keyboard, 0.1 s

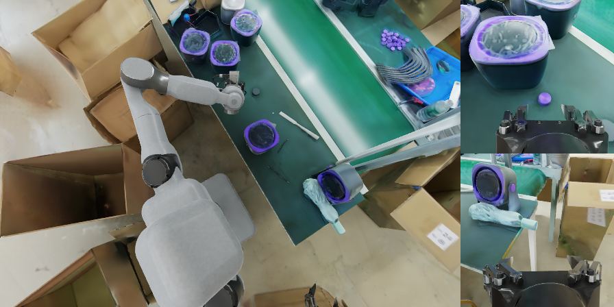R 356 971 -304, 48 60 63, 79 1 -61, 88. L 26 1074 616, 7 74 67, 100 -2 -8, 54. Camera 1133, 0 97 22, 100 0 0

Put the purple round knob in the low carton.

L> d1 f3 w4
